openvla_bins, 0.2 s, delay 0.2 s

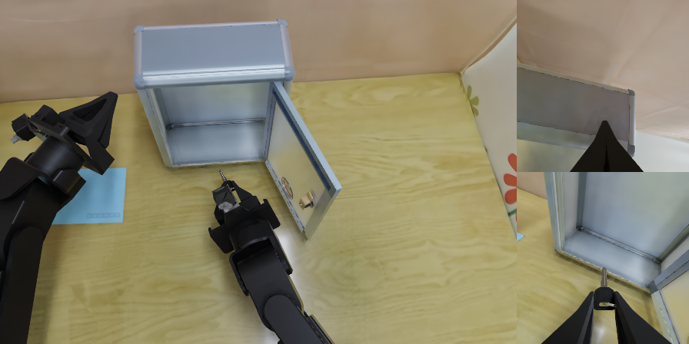R -49 32 731, -33 -66 68, 89 -46 -1, 20. L -209 -102 605, 50 -80 34, -20 -49 -85, 0. Camera 764, 5 -37 -93

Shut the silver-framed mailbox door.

119 112 141 114 125 139 39 130 129 128 128 128 128 1
